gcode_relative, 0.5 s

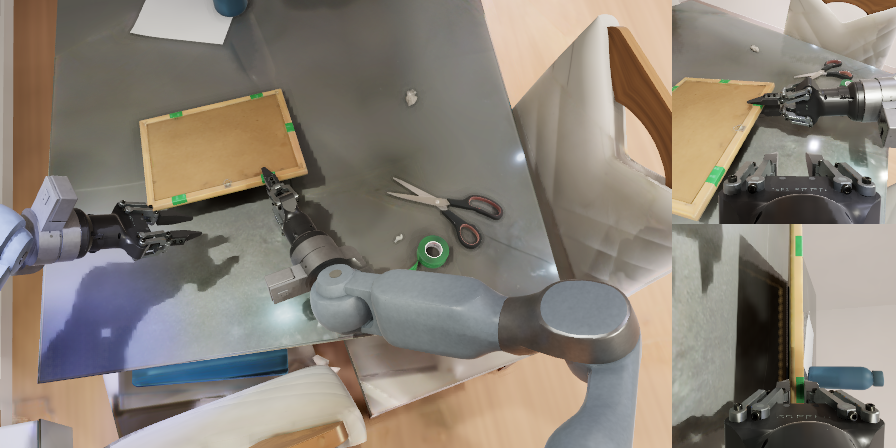R 579 245 70, 74 61 -29, 27 14 95, 15. L 433 321 148, 45 -63 -63, -72 -68 17, 31. Camera 105 21 1110, 36 8 -93, 21 -98 0

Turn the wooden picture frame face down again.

T1 G91 G1 X0.1 Y0.7 Z0.5 A0.0 B0.0 C0.0 S0.0
T2 G91 G1 X0.0 Y0.0 Z0.0 A0.0 B0.0 C0.0 S31.5
